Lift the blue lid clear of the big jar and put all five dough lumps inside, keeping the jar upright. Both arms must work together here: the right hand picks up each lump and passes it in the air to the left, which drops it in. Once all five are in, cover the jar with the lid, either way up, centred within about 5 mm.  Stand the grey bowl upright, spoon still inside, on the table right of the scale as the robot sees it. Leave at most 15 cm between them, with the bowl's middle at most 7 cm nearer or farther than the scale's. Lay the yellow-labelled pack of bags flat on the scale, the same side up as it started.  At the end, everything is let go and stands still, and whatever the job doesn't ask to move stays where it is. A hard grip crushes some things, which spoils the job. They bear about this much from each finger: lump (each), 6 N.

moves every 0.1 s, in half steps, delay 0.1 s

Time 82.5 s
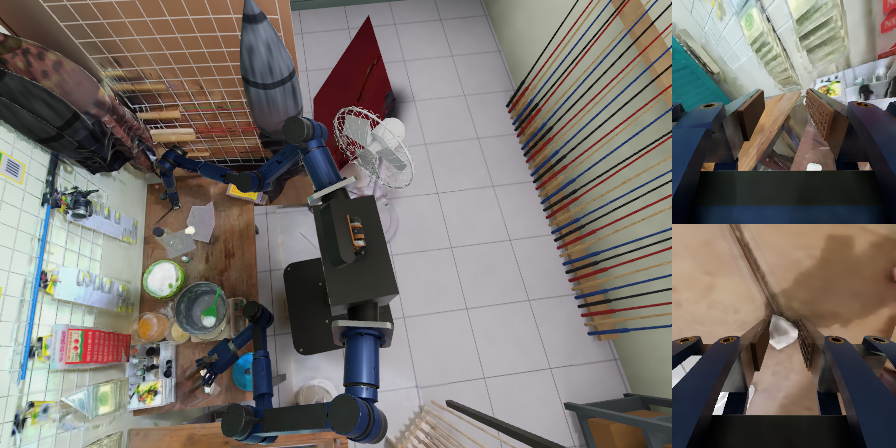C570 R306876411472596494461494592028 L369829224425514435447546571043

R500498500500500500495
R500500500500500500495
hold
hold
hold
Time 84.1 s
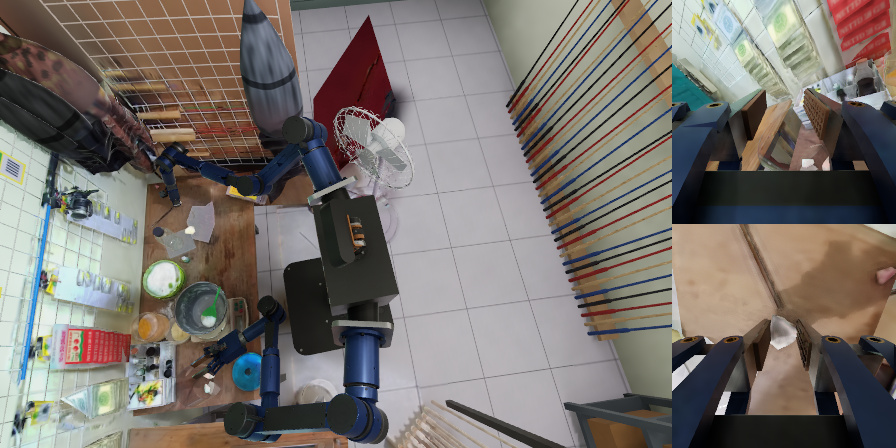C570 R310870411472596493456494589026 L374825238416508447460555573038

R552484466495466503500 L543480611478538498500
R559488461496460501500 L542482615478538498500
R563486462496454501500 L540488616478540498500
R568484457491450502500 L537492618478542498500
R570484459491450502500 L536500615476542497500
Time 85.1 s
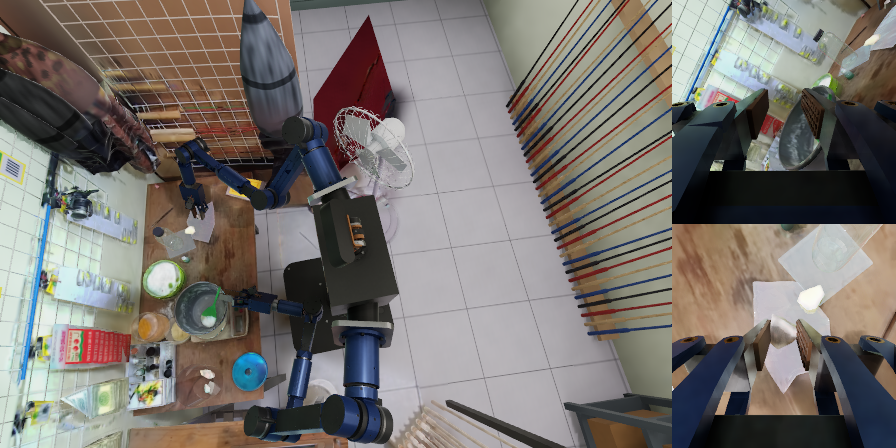C570 R345861390492592461402499519026 L392821305403504524515587546034

R564482464490450500500 L501532615473542501500
R564482464488450500500 L495536613473542503500
R562484468490454500500 L488544610471542504500
R557486469490458500500 L480548608471540504500
R549488471492462500500 L473552605473536505500
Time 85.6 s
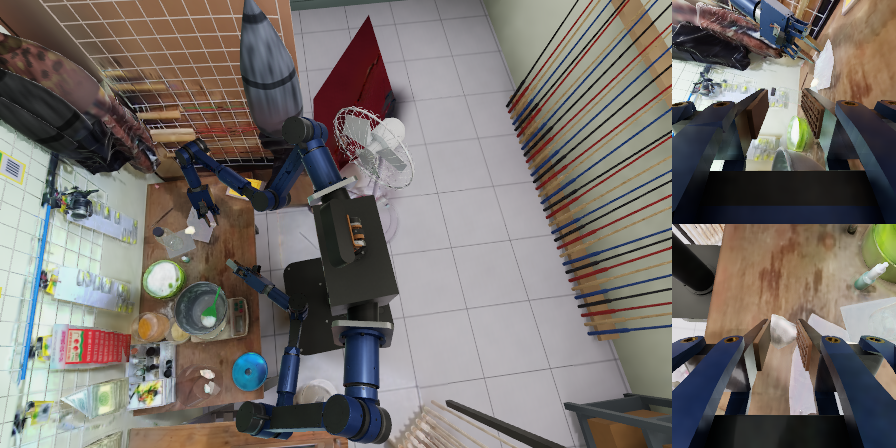C570 R363856380513587453404499472026 L392833337421514559525596511034

R544488476494466501500 L469556602475536503500
R537488479494472501500 L467554591475532503500
R530492482494476501500 L465552583476528505500
R526494485494480501500 L467540571485518503500
R518494489496486501500 L468528557491510502500
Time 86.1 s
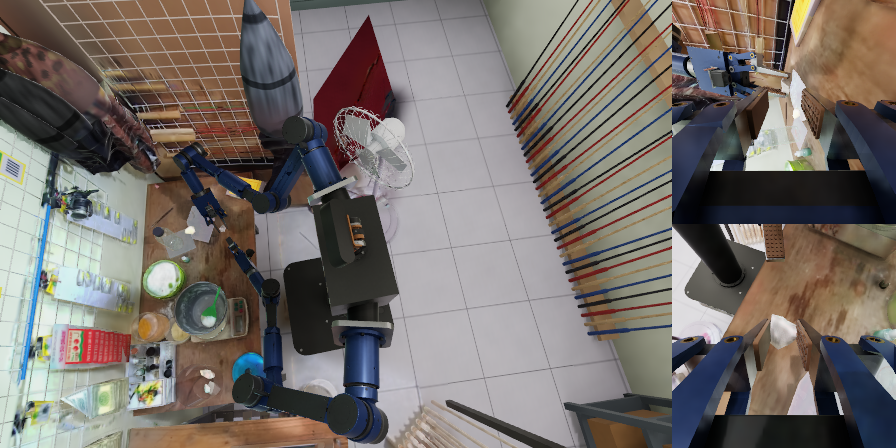C570 R373854375526584453416496446026 L383849362441528575521596481034

R509496494500492500500 L477522544498506502500
L480514529
L495508515
L501502504
hold
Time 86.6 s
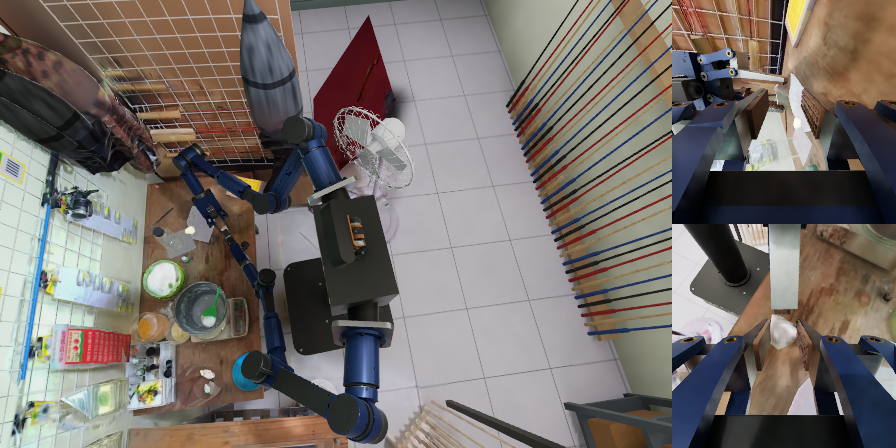C570 R375853374528584454419495442026 L378852370443529577519596478034

hold
L497498505498500502500
L494498511495502503500
L491500514
L489502514500502502500
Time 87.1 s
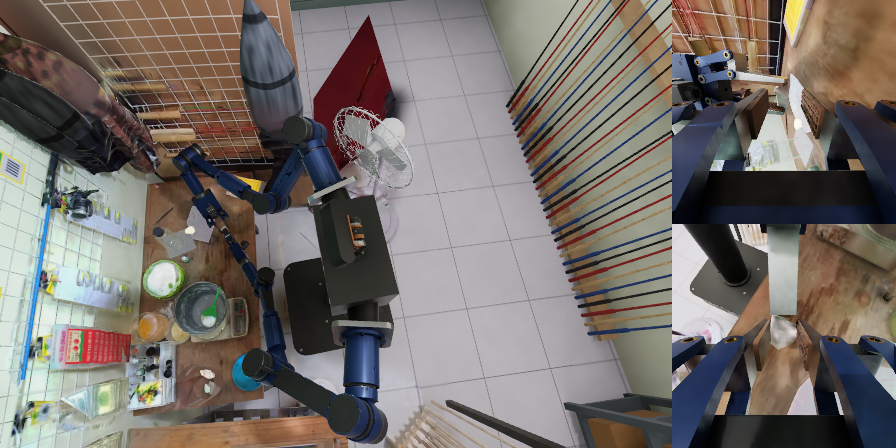C570 R375853374528584454419495442026 L377853371443530577518595476034

L491504516500502502488
L491506516500500502488
L493504515500500500483
L495504513500500500491
L496502507500500502495
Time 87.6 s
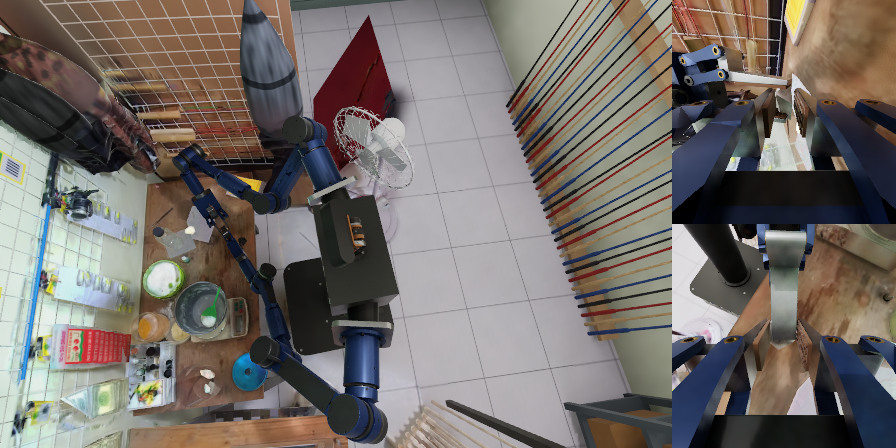C570 R375853374528584454419495442026 L374853375443529577517596476016

hold
hold
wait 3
L500500500500500500505
L500500500500500500505
hold
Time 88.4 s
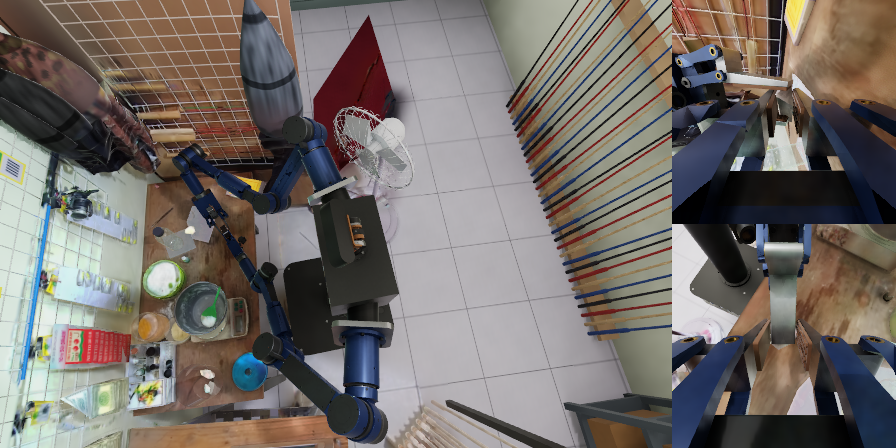C570 R375853374528584454419495442026 L374854376443529577516596476015

L500500500500500500496
hold
hold
hold
hold
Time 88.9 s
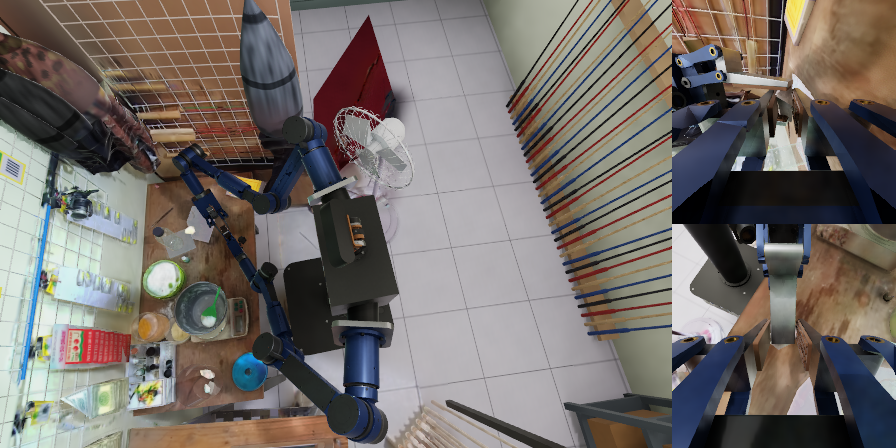C570 R375853374528584454419495442026 L374854376443529577516596476013

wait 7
L500500500500500500506
L500500500500500500506
L500500500500500500505
hold
L500500500500500500496
hold
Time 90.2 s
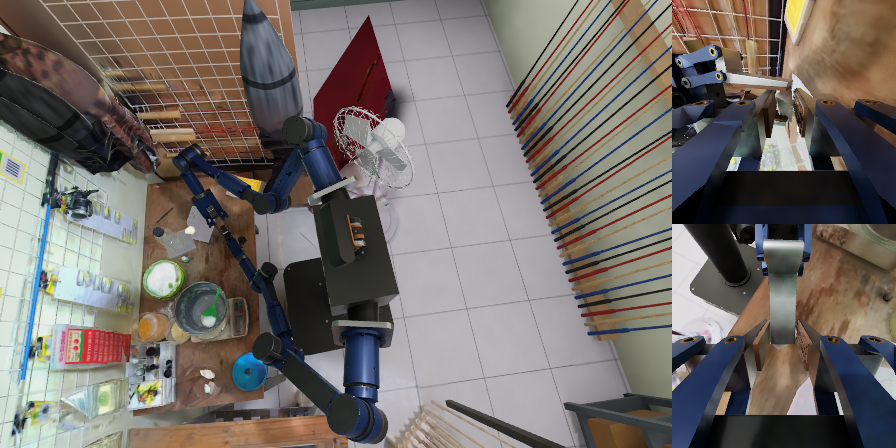C570 R375853374528584454419495442026 L374854376443529577516596476017

hold
hold
L500500500500500500495
L500500500500500500495
hold
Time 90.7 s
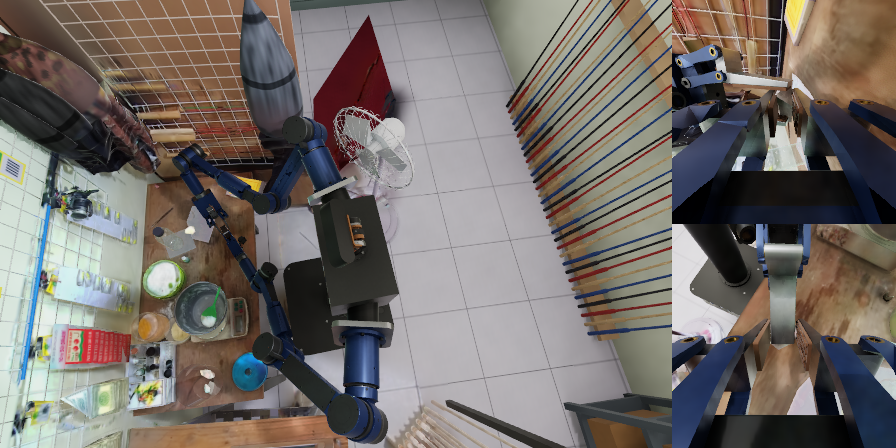C570 R375853374528584454419495442026 L374854376443529577516596476011

hold
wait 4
L500500500500500500505
L500500500500500500505
hold
hold
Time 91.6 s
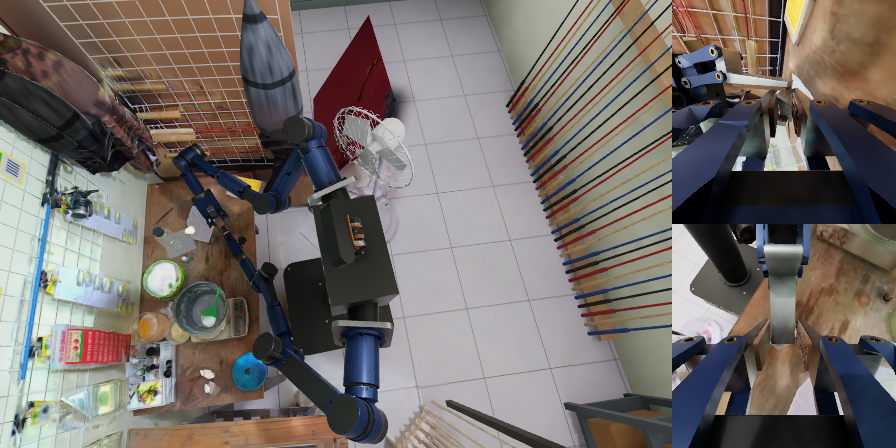C570 R375853374528584454419495442026 L374854376443529577516596476013

hold
hold
hold
hold
L500500500500500500496
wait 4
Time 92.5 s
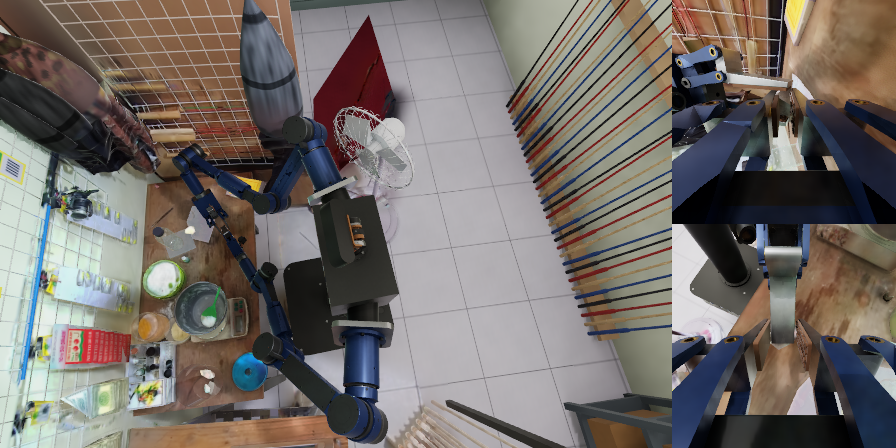C570 R375853374528584454419495442026 L374854376443529577516596476009

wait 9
R500502500500500500522
R500502500498500500522
R500500500500500500514
hold
hold
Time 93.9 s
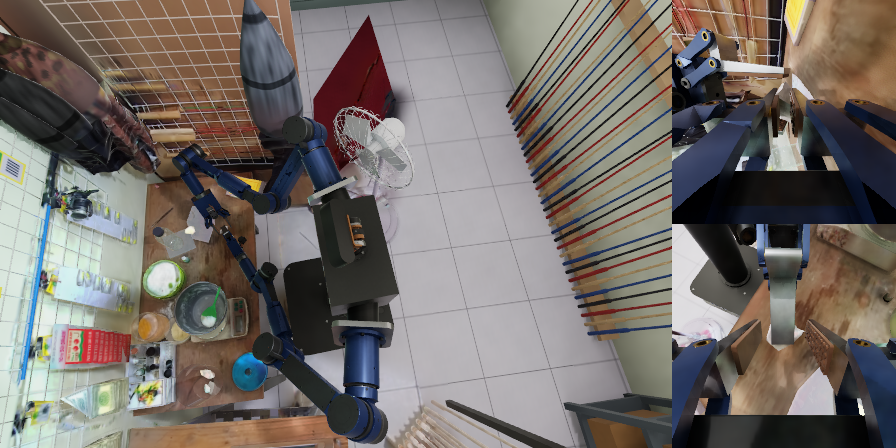C570 R375853373529584454419495441046 L374854376443529577516596476009

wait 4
R494484509 L506496489502498498500
R488466518 L515490478506496499500
R467470524505510503500 L517482465519486498500
R448478526511520506500 L521476455529480498500
R419510518524536513500 L517460438521476498500
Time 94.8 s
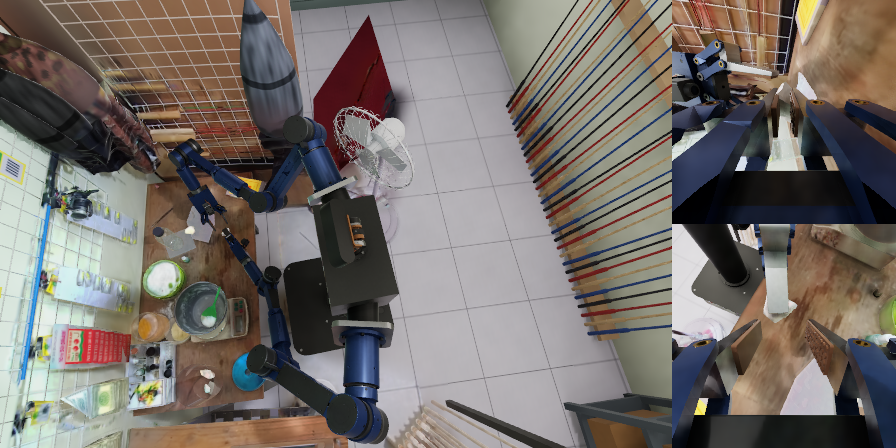C570 R371848377526585455417496445046 L378850371438521576518598487009

R396542509533550519500 L511444425511472496500
R393550503535552519500 L502428409509466496500
R393550505535554517500 L500420400507464497500
R408542500529544516500 L501426394505464497500
R420536500526534513500 L500432390505462497500
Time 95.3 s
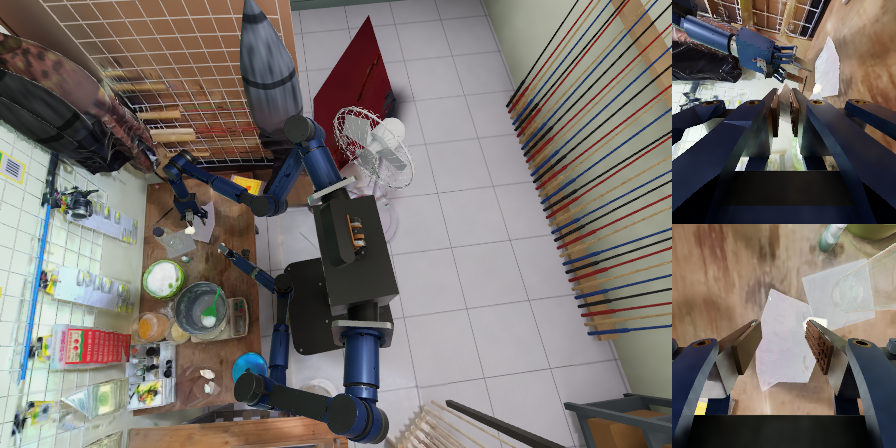C570 R342859381493598480401491490046 L380832347418516554521598504009

R442526494515520507500 L497440385506462499500
R462518488505506503500 L495448383506462499500
R480508496 L494458378504460499500
L495462376504460501500
L493472376504462501500
